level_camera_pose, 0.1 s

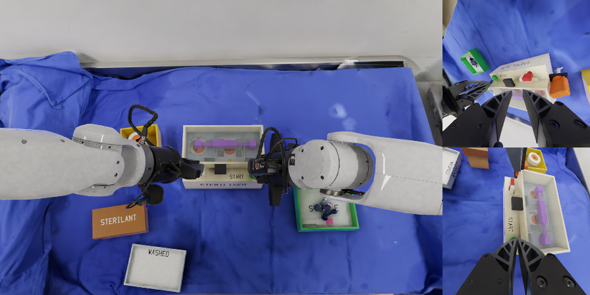R 83 718 232, -43 87 25, 5 -25 97, 0. L -55 686 233, 56 79 23, -80 45 39, 30. Camera 825, 0 93 37, 100 0 0
R521679308457587525505475597000 L486671308556579523420545539030

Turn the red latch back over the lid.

R521679308457587525504475597000 L490672307550586510435529570030
